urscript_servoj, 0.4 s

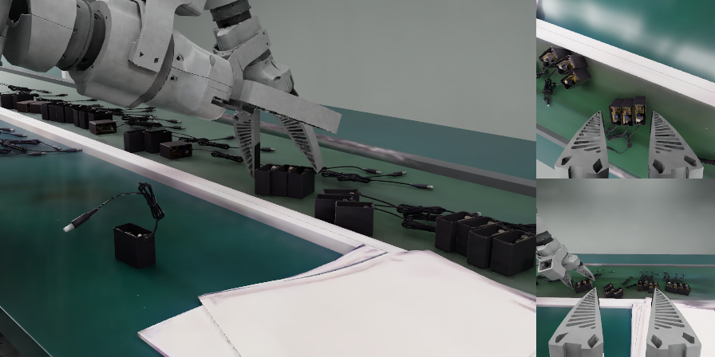R joints -128 3 8 -164 5 -17 6, 342 -248 184, 93 3 -36, 3 -100 0, 119. L joints -54 19 131 -101 -1 14 -41, 551 -6 44, 32 -12 -94, -32 92 -23, 105. Camera -120 -776 303, 61 74 -26, 77 -64 0
servoj([-2.2371, 0.0439, 0.1325, -2.8658, 0.0867, -0.3015, 0.1026]) # right
rq_move(3) # right
servoj([-0.9503, 0.3262, 2.2841, -1.7558, -0.0158, 0.2434, -0.7161]) # left
rq_move(32) # left

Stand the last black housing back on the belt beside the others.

servoj([-1.0933, 0.4078, 2.2759, -1.9225, 0.0506, 0.1200, -0.7340]) # left
rq_move(139) # left
